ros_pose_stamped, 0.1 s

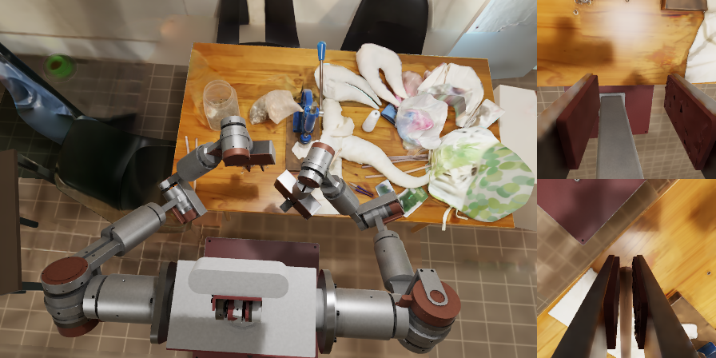R 324 -104 171, 3 11 -99, 68 73 10, 7. L 419 19 245, 0 -15 -99, 4 -99 15, 39. Camera 28 -49 1312, 31 2 -95, 6 -100 0
right_pose: {position: {x: 0.3240, y: -0.1039, z: 0.1707}, orientation: {x: -0.365, y: -0.929, z: -0.057, w: 0.006}}
right_gripper: {position: 0.0070}
left_pose: {position: {x: 0.4193, y: 0.0187, z: 0.2446}, orientation: {x: 0.997, y: 0.021, z: -0.002, w: 0.077}}
left_gripper: {position: 0.0395}

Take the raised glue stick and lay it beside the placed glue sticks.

right_pose: {position: {x: 0.3166, y: -0.0962, z: 0.1710}, orientation: {x: -0.341, y: -0.938, z: -0.060, w: 0.003}}
right_gripper: {position: 0.0000}
left_gripper: {position: 0.0405}
